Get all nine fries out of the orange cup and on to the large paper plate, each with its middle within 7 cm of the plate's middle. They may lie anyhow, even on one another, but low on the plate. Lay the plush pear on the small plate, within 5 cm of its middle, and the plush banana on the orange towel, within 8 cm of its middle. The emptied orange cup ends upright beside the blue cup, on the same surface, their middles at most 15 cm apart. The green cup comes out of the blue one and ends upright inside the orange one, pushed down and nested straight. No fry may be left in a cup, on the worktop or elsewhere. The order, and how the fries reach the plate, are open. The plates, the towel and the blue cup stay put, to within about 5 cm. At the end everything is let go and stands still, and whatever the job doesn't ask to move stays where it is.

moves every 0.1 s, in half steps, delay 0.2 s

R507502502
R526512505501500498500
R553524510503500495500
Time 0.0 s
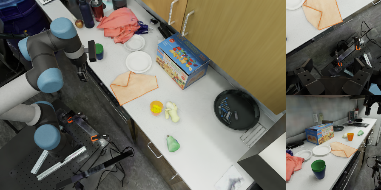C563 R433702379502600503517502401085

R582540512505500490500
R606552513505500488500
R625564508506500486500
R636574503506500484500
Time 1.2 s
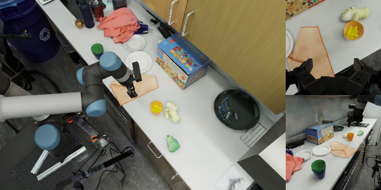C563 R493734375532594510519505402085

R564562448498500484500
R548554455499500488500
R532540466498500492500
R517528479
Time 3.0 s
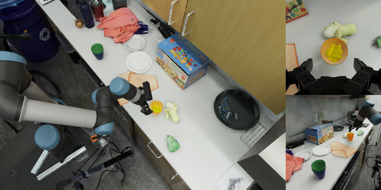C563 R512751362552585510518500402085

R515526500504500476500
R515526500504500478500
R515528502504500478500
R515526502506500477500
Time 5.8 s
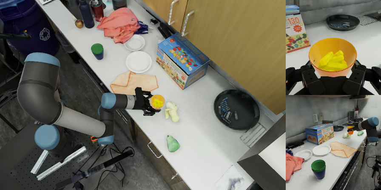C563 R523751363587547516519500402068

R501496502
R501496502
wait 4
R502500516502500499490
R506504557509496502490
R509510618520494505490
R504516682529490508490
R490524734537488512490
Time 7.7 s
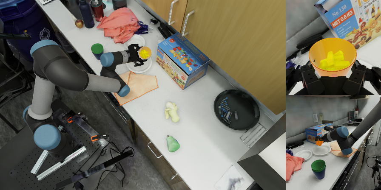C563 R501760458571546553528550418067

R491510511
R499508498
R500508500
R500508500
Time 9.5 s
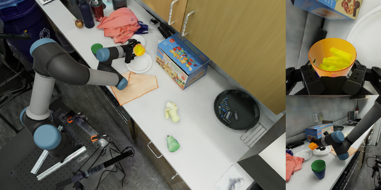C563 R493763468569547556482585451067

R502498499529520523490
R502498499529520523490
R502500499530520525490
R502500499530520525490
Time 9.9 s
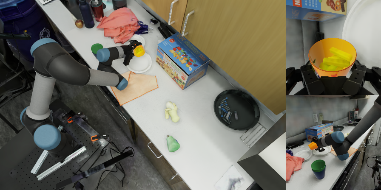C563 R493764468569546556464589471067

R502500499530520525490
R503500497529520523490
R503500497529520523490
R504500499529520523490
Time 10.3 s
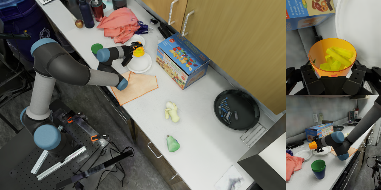C563 R493764468568546556448585492067

R508498498530520525490
R509498495530520525490
R513496494531520522490
R513492494531520522490
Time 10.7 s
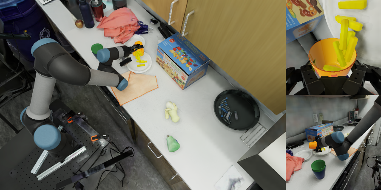C563 R494764468568546556437576515067

R513492494531520522490
R513492494531520522490
R513490494531520522490
R515492494531520522490
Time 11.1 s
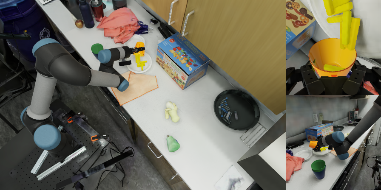C563 R496764467569545557430561536067

R514486492533518522490
R514478492535518519490
R514474492537518519490
R512472492536520517490
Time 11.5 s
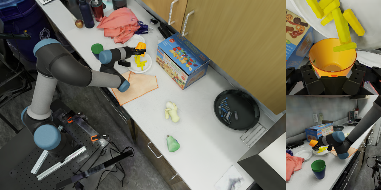C563 R497763466569544557428543555067

R512468492538518516490
R512468492536518517490
R514470492538516518490
R512470492537516519490
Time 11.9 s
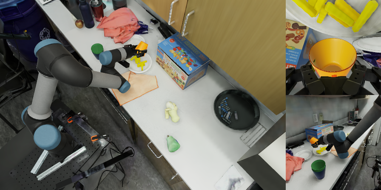C563 R499759465571539558432521570067

R511476495526510511490
R505486496512504505490
R504492499
R502494499
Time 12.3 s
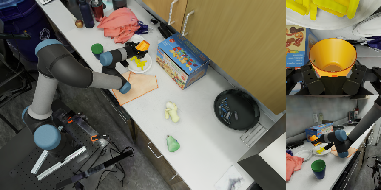C563 R501755464572535559437500577067

R502494499
R502494499
R502494499
R502496499
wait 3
R500498500465484473490
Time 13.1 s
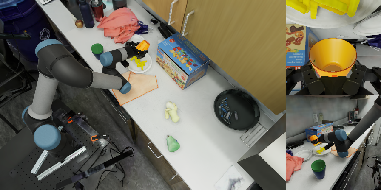C563 R501755464572534560436500577067

R500498500432468445490
R500498500405456421490
R500500500407456423490
R500502500405456423490
R498504501405456423490
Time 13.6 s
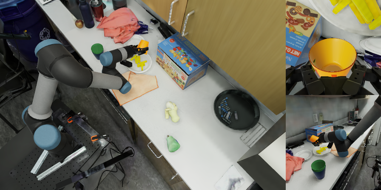C563 R501754464573534560432550554067

R498502501405456423490
R498502501405456423490
R498504501405456423490
R498504501405456423490
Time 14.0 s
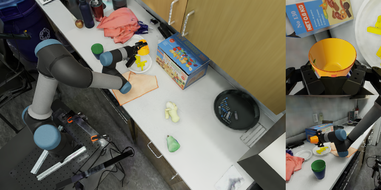C563 R501754464573534559462592494067

R497504503405454423490
R497506503405456423490
R497504503438472451490
R498504501474488480490
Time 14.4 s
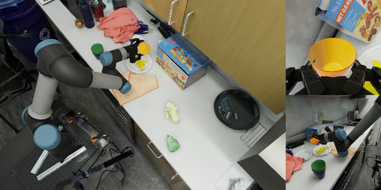C563 R501754464573534560515577438067

R498506501
R498504501
R498504501
R498504501
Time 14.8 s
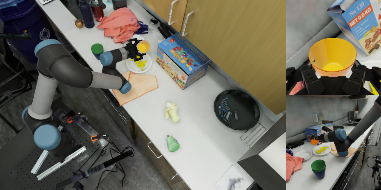C563 R501754464573534560532560427067

R498504501
R498504501
R498504501
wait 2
R483506499495498497490
R441516492483496492490
R383528477466490485490
R334534458452486478490
R309532436444480472490
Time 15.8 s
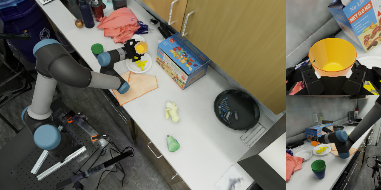C563 R495757463572536558534555424067

R307528420441478469490
R325522411446478470490
R360516417455482475490
R410508440470488484490
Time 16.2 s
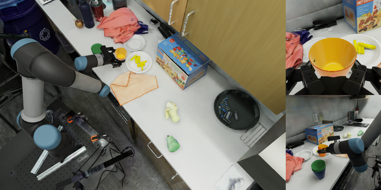C563 R462764451572544553550520416067

R461498474487494491490
R490494495
R501492502
R501494502
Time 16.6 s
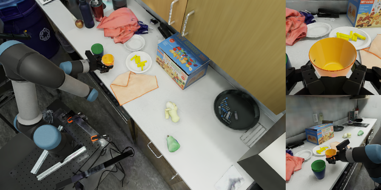C563 R447766442573547550557500418067

R502496501
R500496500
R500496500
hold
hold
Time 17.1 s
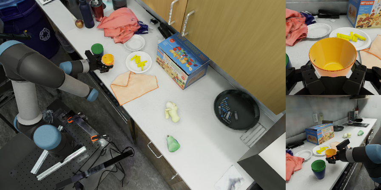C563 R447766442573546551557500418067

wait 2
R502508499
R502518499
R500526500
R500528500
R500524500
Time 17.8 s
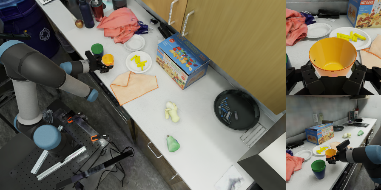C563 R447767442573546551557500418067

R500520500
R500514500499500502518
R500510500499500502518
R500506500498500501518
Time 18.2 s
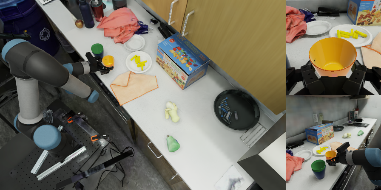C563 R447770442573546551557500418067

R502504499500500500511
R495482495491500513500
R489458491482500526500
R484434488476500534500
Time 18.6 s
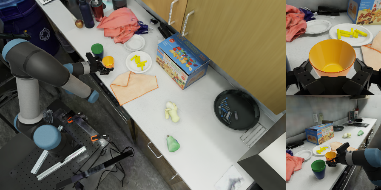C563 R447771442573547550557500418085

R484432488476500534500
R479436500477502536500
R476438511475502536500
R471448529477500536500
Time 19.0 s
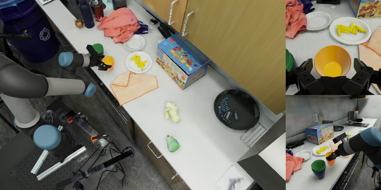C563 R444761440561567542557500418085

R466456541476500534500
R462464548476500534500
R460464549474500534500
R460464549477498536500
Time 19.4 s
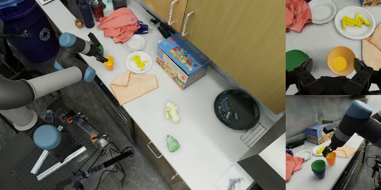C563 R439752445544585530557500418085

R460466549477500536500
R462466548477500536500
R462468548475500536500
R460468549475498536500
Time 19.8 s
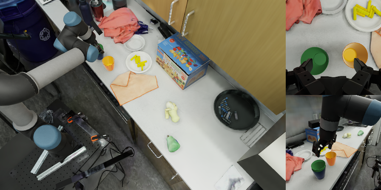C563 R432745454524596516557500418085

R460468549475500536500
R473480530484500523500
R487494514493500510500
R496504501
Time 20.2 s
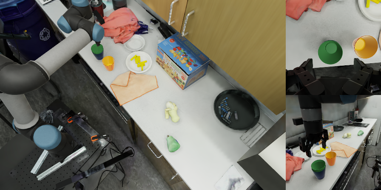C563 R426739462502600502557500418085

hold
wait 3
R500512500
R500522500
R500532500
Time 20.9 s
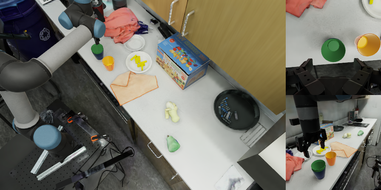C563 R425739463500600500557500418085

R500532500
R500534500
R500532500
R499534498
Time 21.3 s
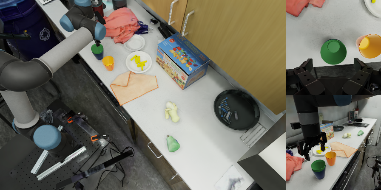C563 R425744463500600500557500418085

R499534498
R499536498
R500534500
R499534498
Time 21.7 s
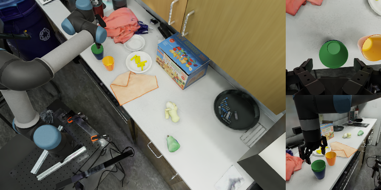C563 R425749463500600500557500418085

R499534498
R499534498
R499534498
R499534498
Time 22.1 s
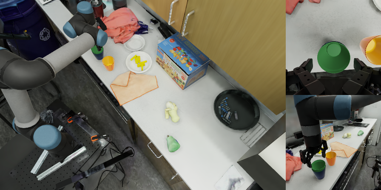C563 R425755463500600500557500418085

R499534498
R499528498
R499524498
R499512498
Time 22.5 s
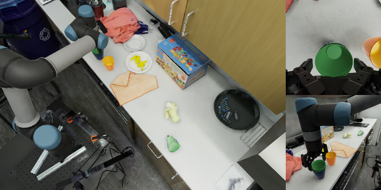C563 R425760463500600500557500418085

R499502498
R499494498500500500460
R499490498500500500460
R500452500500500500460
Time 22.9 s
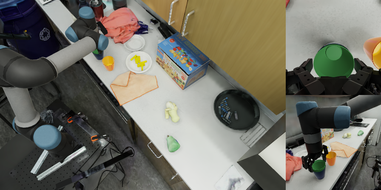C563 R425762463500600500557500418084

R500412500500500500460
R500382500501500498460
R500382500501500498460
R500422500
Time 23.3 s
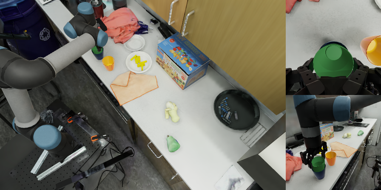C563 R425753463499600499557500418075

R500462500
R499494498
R499494498
hold
